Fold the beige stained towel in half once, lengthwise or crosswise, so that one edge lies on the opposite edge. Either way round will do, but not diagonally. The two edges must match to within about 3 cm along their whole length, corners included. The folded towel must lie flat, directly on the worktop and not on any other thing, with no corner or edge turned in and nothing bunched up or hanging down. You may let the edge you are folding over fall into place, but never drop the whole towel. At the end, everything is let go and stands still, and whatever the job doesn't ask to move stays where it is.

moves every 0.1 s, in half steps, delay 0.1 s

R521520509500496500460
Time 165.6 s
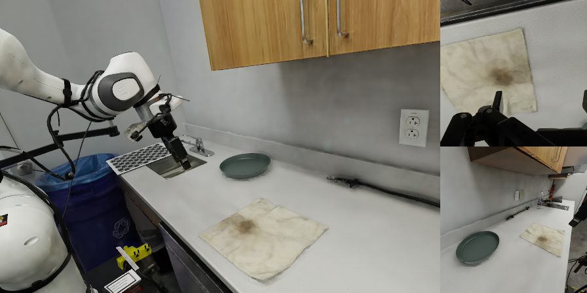C519 R457574429523597505457505590087e367479338

R540540518501494502460
R556554524502490501460
R569566527501488502460
R576572529501488502469
R579574532501486502478
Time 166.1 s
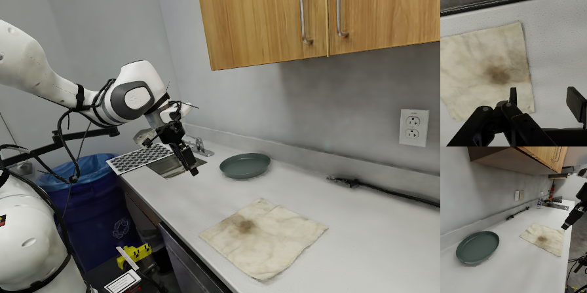C519 R462581431522597507455504589053e374476343

R564554530501488502487
R562554531502488501500
R565556532502488501500
R569564533502486499500
R559552527502490499500
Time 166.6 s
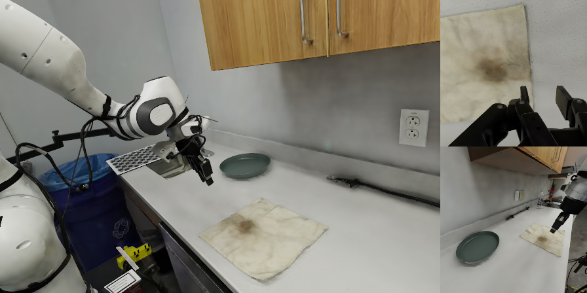C519 R472593435521597509449503586035e388474353

R557560528502490501500
R557566528502488501500
R562574529502486499500
R552560523502488499500
R549566522502488501500
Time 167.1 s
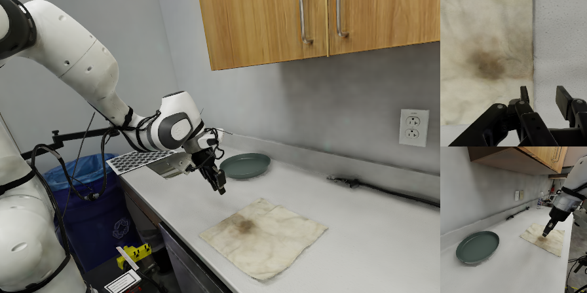C519 R479605438519598511445501583035e403475361

R546568523502488499500
R543566521502488499500
R540562518502490499500
R533544516502494499500
R528536513
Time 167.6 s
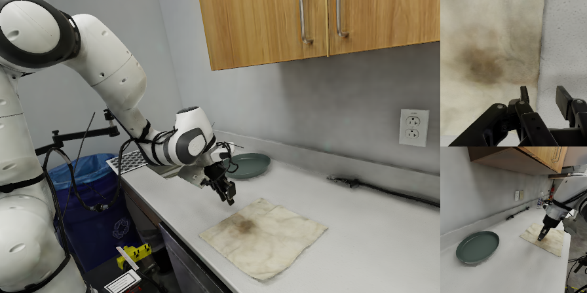C519 R484618441517598512440500580035e416479367

R524528512
R522524511
R517522510
R515520510
R513518511
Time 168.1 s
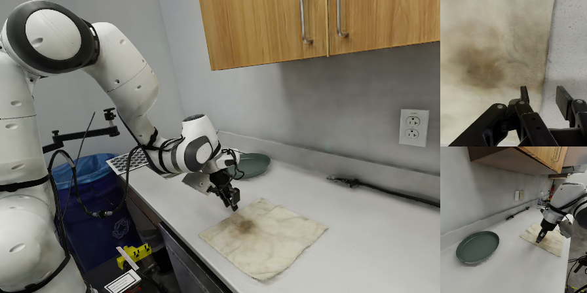C519 R486624441516598513438500579035e422482370

R514518513
R514518513
R513512511
R513508511
R513502509
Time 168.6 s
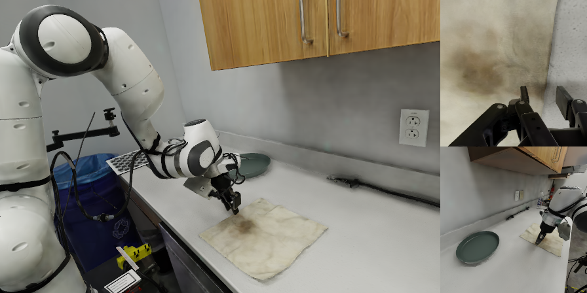C519 R486627441516598513438500579035e424483372

R513498509
R513496509
R513496509
R510498508
R505500505
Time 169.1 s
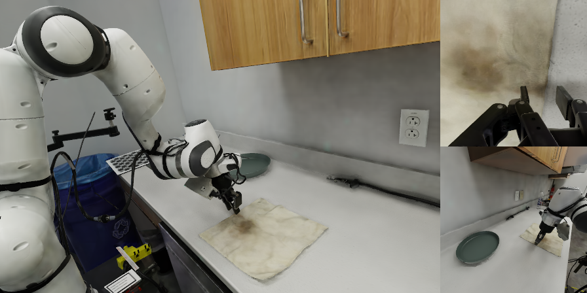C519 R487627442517598513439500579035e425484372

hold
hold
hold
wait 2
R497504497502498499500
R495508495
